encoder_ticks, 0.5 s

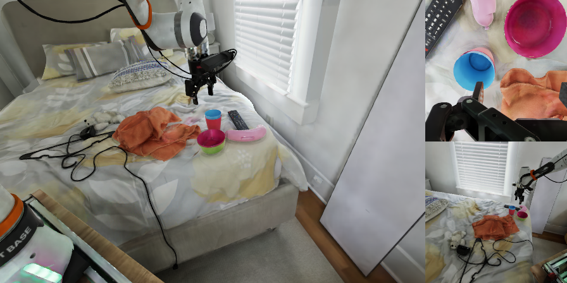R joints -25 42 32 -97 -29 133 -62, 677 35 182, 2 0 -100, -99 14 -2, 89. Camera 44 -428 535, 67 47 -58, 52 -85 -9
1769,2525,2409,941,1723,3558,1338,89

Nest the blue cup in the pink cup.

done
